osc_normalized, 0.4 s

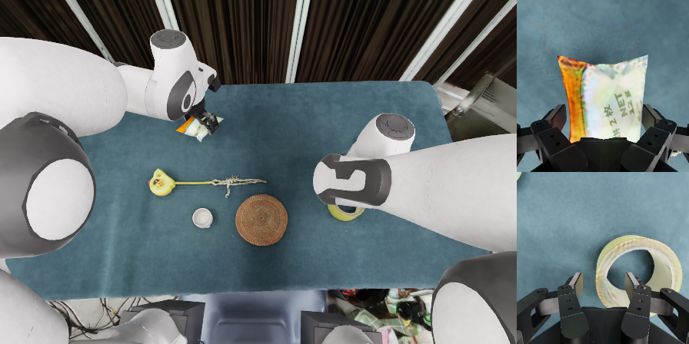R 433 -241 55, -2 -1 -100, -95 -32 2, 50. L 595 205 78, 0 1 -100, -47 -88 -1, 85. Camera 157 -11 818, 37 3 -93, 8 -100 0

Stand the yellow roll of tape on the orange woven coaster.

[-0.002, 0.002, -0.033, 0.000, 0.000, 0.000, -0.17, -0.228, 0.132, 0.005, 0.003, 0.000, 0.453, -0.99]
